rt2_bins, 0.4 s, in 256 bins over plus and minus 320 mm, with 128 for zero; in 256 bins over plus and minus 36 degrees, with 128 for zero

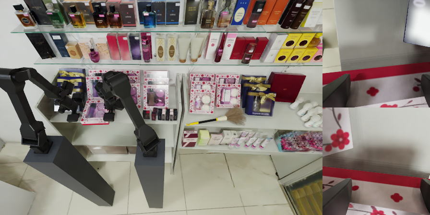R 306 22 57, 23 20 -95, -97 -5 -24, 59. L 298 207 56, 25 -17 -95, 97 5 24, 60. Camera -341 -323 906, 63 2 -78, 3 -100 0

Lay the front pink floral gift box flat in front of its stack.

0 126 128 124 128 136 126 77 126 128 124 127 136 128 75
